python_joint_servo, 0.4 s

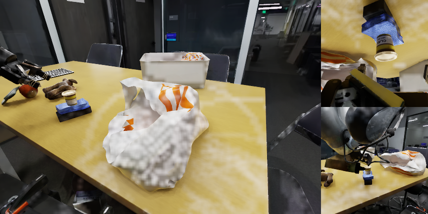R joints 54 18 5 -113 -48 99 138, 414 340 148, 44 -63 -64, 82 57 0, 83. Camera 70 -296 333, 81 37 -46, 41 -91 -1
arm.servo_j([0.943, 0.317, 0.092, -1.979, -0.832, 1.732, 2.400])
arm.gripper.move(0.083)

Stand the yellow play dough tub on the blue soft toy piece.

arm.servo_j([0.930, 0.299, 0.102, -1.993, -0.820, 1.735, 2.384])
